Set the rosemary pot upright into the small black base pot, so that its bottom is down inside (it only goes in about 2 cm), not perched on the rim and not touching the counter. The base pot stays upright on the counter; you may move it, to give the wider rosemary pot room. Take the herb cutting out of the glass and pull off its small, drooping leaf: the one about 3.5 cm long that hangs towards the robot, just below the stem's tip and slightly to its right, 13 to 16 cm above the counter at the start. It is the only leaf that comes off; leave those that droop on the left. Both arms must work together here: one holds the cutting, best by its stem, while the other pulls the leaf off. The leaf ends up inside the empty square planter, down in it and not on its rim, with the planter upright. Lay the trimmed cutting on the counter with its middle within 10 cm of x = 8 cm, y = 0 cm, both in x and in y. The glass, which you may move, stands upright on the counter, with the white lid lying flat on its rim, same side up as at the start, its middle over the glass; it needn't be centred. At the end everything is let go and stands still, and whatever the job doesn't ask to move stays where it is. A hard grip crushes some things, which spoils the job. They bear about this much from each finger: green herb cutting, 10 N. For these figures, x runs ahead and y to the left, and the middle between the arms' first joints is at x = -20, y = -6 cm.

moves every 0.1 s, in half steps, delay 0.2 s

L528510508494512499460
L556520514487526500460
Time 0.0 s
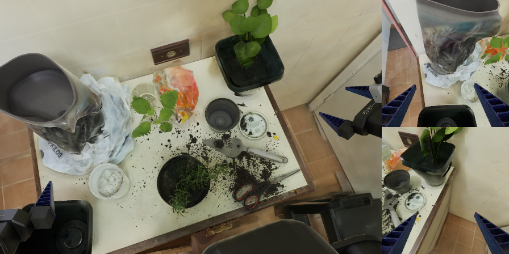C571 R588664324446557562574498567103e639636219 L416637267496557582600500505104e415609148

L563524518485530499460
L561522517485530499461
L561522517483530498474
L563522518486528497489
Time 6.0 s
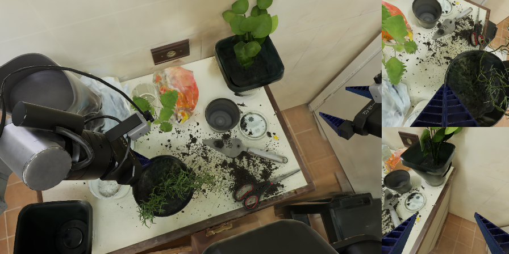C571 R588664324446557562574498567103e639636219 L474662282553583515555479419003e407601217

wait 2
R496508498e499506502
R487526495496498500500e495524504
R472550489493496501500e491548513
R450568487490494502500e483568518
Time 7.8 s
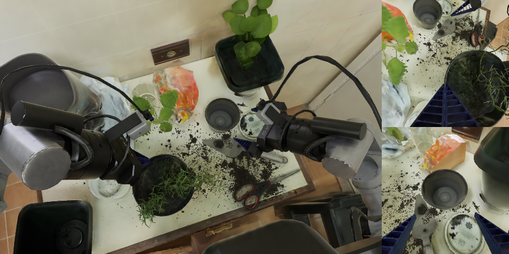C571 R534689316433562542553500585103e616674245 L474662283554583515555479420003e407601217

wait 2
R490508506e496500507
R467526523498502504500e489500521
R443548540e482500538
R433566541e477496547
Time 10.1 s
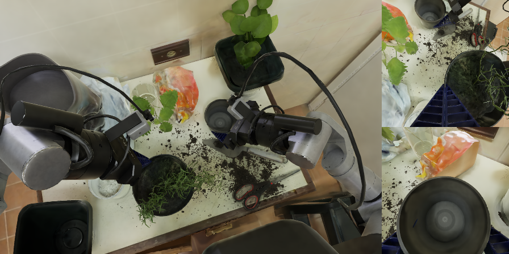C571 R518697322433562542554501584089e612672256 L474662283554583515555479420003e407601217

R498482499
hold
hold
hold
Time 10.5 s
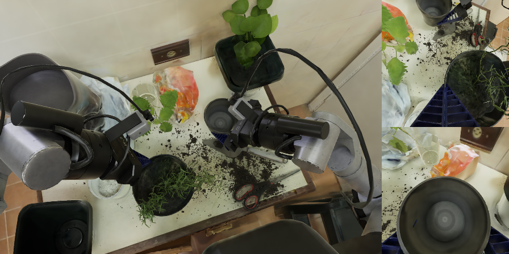C571 R517689319433561542553500585089e612669259 L474662283554583515555479420003e407601217

hold
R499504493501496498490e503498499
R493514471500484496490e507496495
R484530440499470493490e513496489
R482542414499462493490e518494483
R480546392499454493490e523492478
R483546378498448495490e526490477
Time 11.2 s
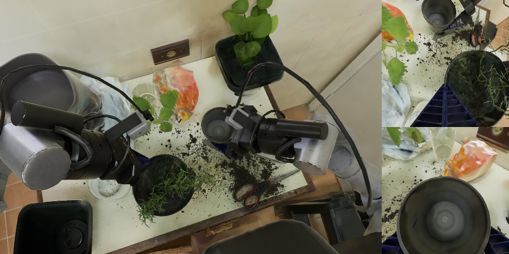C571 R515693311430564532539498592089e614668258 L474662283554583515555479420003e407601217

R487540371496448498490e527488476
R493532372496452503490e525488475
R496522380494456506490e524488476
R498516397494464506490e518490483
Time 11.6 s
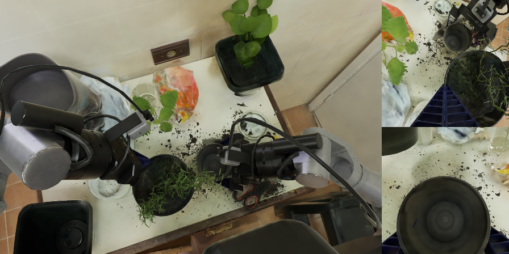C571 R512701286425566504502497600089e619666254 L474662283554583515555479420003e407601217

R500508423497474505490e514492487
R500504453497486505490e509494491
R500502479498494504490e505498496
R501502494
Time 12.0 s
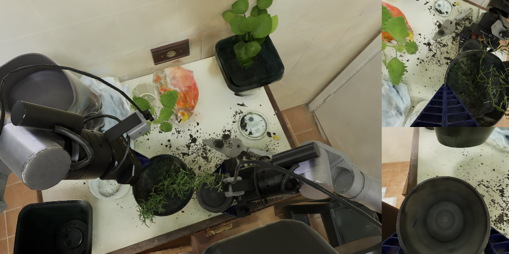C571 R512703267423562484479499598089e623664250 L474662283554583515555479420003e407601217

hold
hold
hold
R501502498498500499515
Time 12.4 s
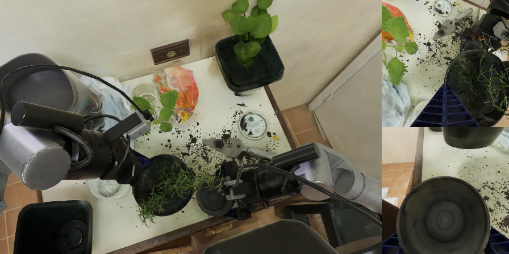C571 R512703266423561482477499597089e623664250 L474662283554583515555479420003e407601217

R501502498498500499515
R498500499500500500512
hold
hold
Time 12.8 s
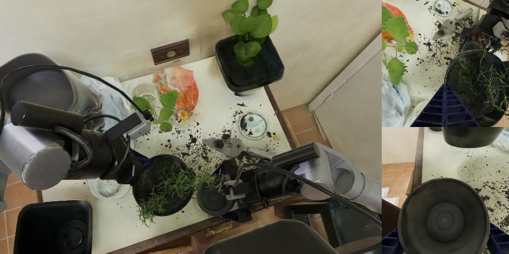C571 R512704265423561482477500597101e623664249 L474662283554583515555479420003e407601217

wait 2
R528476506
R557454512
R571448524
R570446521
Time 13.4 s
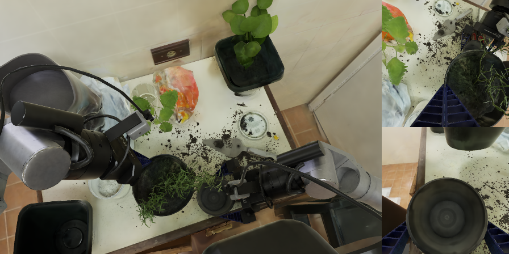C571 R515700265423561481476501597102e626660248 L474662283554583515555479420003e407601217

R570448521
R570448521
R573448525
R573448525
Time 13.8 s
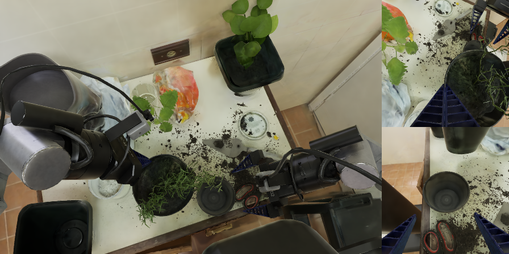C571 R529689269423561481476500597102e634649242 L474662283554583515555479419003e407601217

R543470516e499512481
R513492509e494520494
R498496504
hold
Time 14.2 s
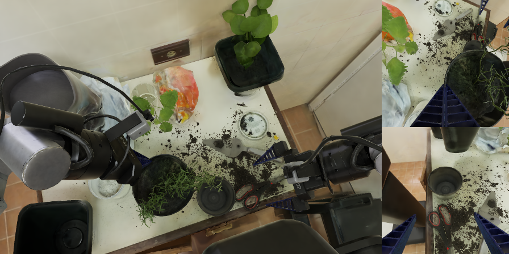C571 R540681272423561482477500597102e636646237 L474662283554583515555479419003e407601217

hold
hold
R501500503501500498460 L530502498498508499498
R502500501501500498460 L561502496496516498498
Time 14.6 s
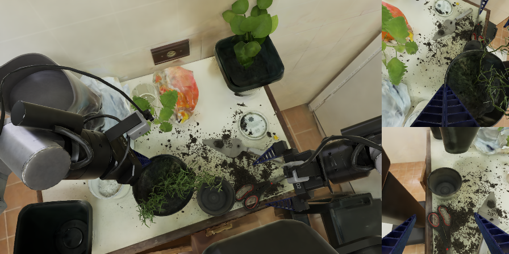C571 R540681272423561482477500597102e636647237 L474662283554583515555479419003e407601218

R500500500500500500460e492522498 L567500497497516496498
R500500500500500500460e489530499 L562500499496516498498
R497498501500500500465 L566500499496518498498
R500500500500500500481 L564500500498516499498
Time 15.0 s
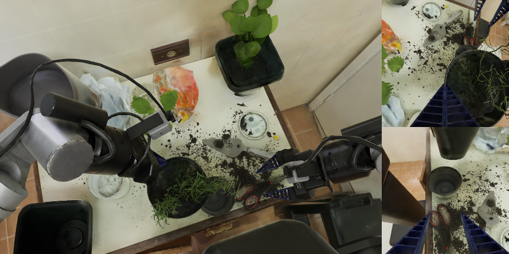C571 R540680272423562482477500597040e635649237 L487662282556583506545476414003e412601226

R501502498500500500495 L562500499498516499498e539488541
Re487532500 L566500499496518498498e545490544
Re484534501 L561502501496516498498
R496496503 L552512500496512498498
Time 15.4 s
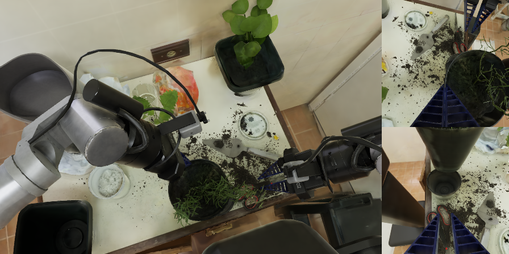C571 R541681272423562482477500597022e635650237 L499662281557582498534474410003e418601235

L544518498498510499498
L532518499498508499498
Re487528500 L513524500
Re484530501 L502526501
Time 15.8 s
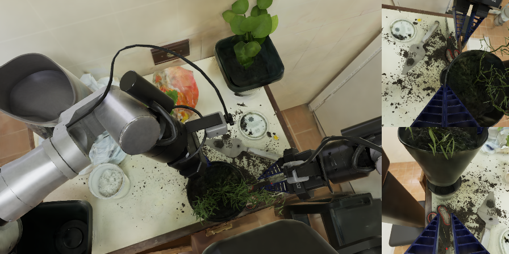C571 R540681272423562482477500597022e633653237 L510665281557581491526472408003e425602242

L498526499
L501522498
L499518497
L499510497
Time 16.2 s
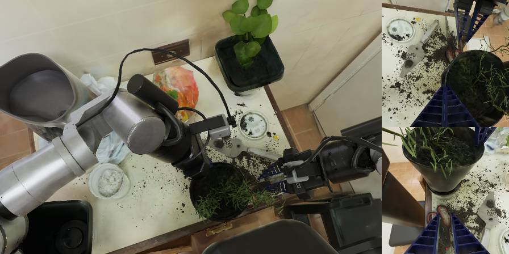C571 R540680272423562482477500597022e632656238 L511669281558581491525472407003e426604244

Re487524500 L498510499
Re486524501 L498512499
L498514499e503496499
L499514497e504496500
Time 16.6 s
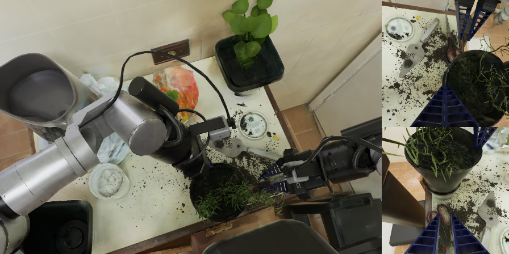C571 R540681272423562482477500597022e631658238 L511671281558581491525472407003e426604244

L499510497
L499506497
L501504498
L499504497
